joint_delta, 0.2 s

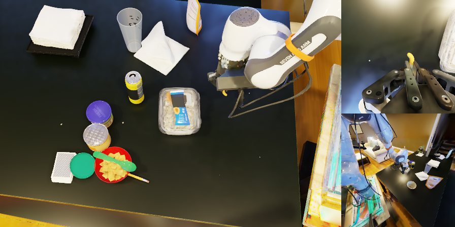R joints 3 16 -1 -140 -2 155 67, 485 8 112, -1 -2 -100, 90 44 -2, 11. Camera 463 601 1011, 16 -43 -89, -93 -36 1

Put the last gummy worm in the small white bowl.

R450488500497526493416490
